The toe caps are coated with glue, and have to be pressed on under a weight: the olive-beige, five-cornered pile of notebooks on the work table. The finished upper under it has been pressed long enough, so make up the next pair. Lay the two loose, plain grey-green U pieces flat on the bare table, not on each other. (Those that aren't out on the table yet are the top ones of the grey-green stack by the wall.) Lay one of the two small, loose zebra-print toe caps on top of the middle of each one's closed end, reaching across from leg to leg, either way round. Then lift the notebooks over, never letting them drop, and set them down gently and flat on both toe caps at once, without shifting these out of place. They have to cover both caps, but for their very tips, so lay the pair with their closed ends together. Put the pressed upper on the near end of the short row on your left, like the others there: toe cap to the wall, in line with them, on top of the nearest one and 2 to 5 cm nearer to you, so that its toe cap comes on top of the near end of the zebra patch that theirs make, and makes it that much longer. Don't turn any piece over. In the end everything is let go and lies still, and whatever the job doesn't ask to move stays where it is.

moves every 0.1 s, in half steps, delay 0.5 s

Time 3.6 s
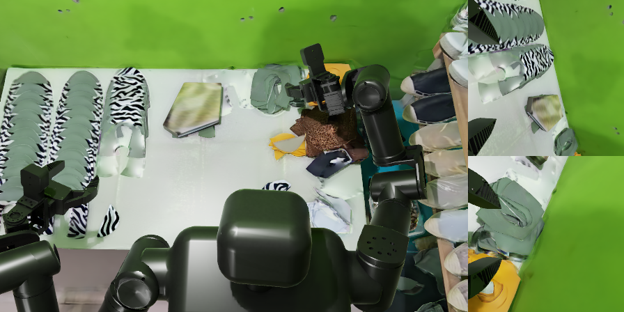C571 R547766399482578560594495535064e599739310 L402744326531558576592502461095e408737209

R493536512496536499500e467510507
R494534514496536499500e467504509
R494530514497534497500
R491520507498520499500
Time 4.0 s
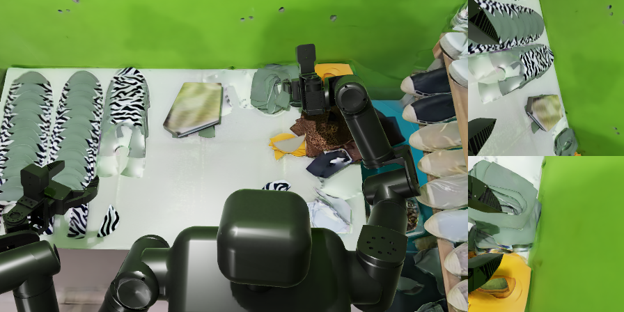C571 R547772403501579562599493507058e594742310 L402744326531558576592502461095e408737209

R492518502498508501500
R499518502500506500500e509490504
R494520502500506500500e512488505
R501516502
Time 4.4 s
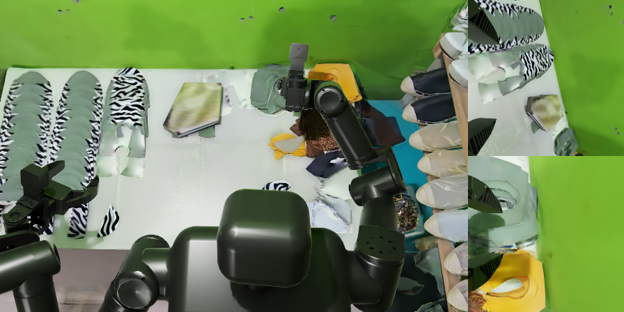C571 R547779407518580557598492481058e587744311 L402744326531558576592502461095e408737209

R499514502500502500500
R501514502500504500500
R498514501500504500500
R494514500e504490505
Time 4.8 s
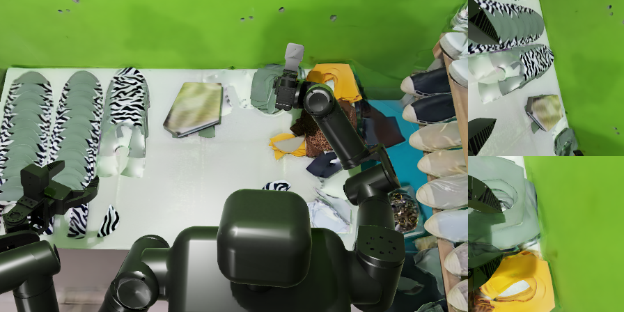C571 R546783407521580556596492475058e585744312 L402744326531558576592502461095e408737209

R494508500e506488507
hold
hold
hold
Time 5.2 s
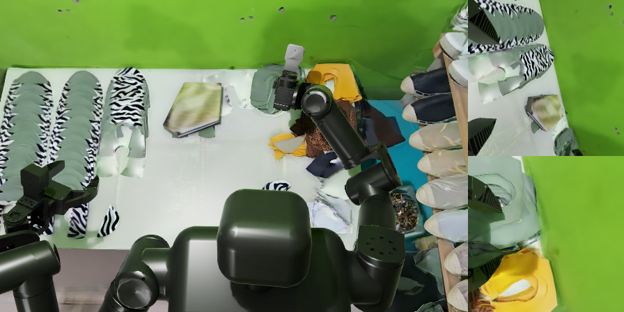C571 R547785408523580555596491472058e586744312 L402744326531558576592502461095e408737209

hold
R491508496489506497500
R483514492480510495500
R480508495487504497500
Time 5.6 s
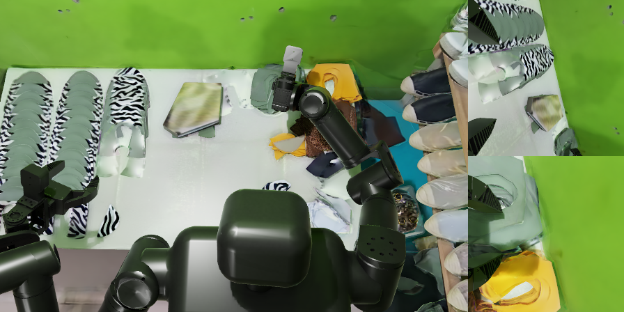C571 R546786407523580555596491473058e585742313 L402744326531558576592502461095e408737209

R489510497487504497500e486472523
R490512494484506496500e484464525
R493506498488506493500
R491508496491504496500
R498508499
R498510501
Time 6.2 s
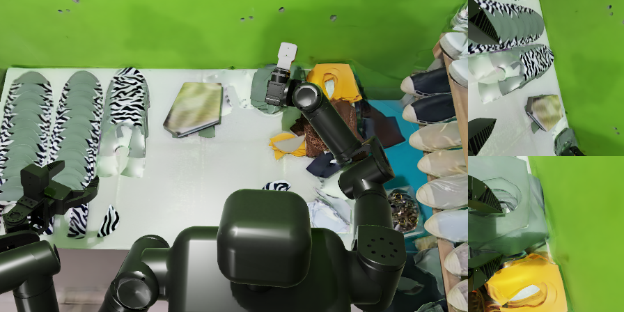C571 R543789406526586544594487469058e580739317 L402744326531558576592502461095e408737209

R498514499e507482509
R496514499498500501500e507478510
R504506501
hold
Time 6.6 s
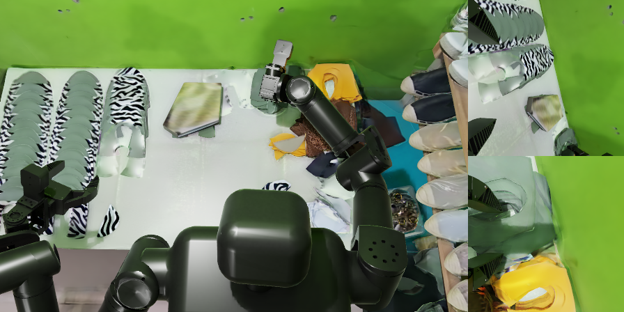C571 R542791406530588537593482467058e578734320 L402744326531558576592502461095e408737209

hold
hold
R502504499
R502506499
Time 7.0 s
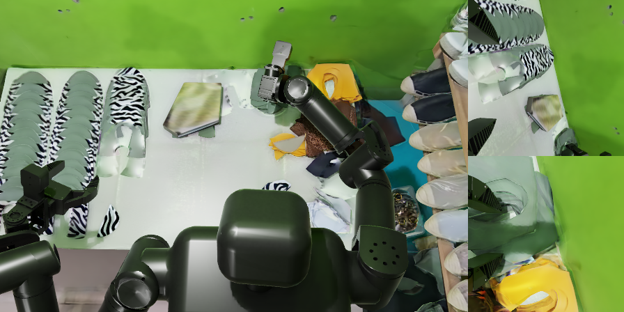C571 R541792406530588537593482467058e578732321 L402744326531558576592502461095e408737209

R502504499
Re503492503
Re503492503
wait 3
R499498498
R499492496
